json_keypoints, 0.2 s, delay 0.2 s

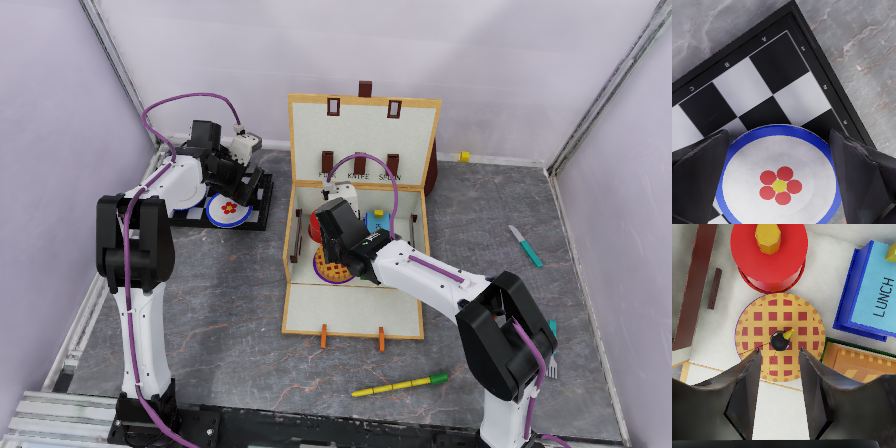R 381 8 104, 68 21 -70, 29 -96 0, 35. L 542 269 59, 51 -31 -80, -50 -86 2, 85. Camera -83 -12 884, 55 3 -83, 8 -100 2
{"right": {"points": [298.8, -16.6, 188.3, 372.9, 34.5, 104.4, 388.9, -17.6, 104.5]}, "left": {"points": [481.6, 306.6, 155.1, 515.8, 223.9, 59.5, 568.7, 314.3, 57.7]}}

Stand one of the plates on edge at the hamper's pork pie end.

{"right": {"points": [298.8, -16.5, 188.4, 372.9, 34.9, 104.5, 389.1, -18.0, 104.6]}, "left": {"points": [472.0, 315.0, 165.6, 502.2, 236.7, 65.0, 554.1, 328.1, 64.4]}}
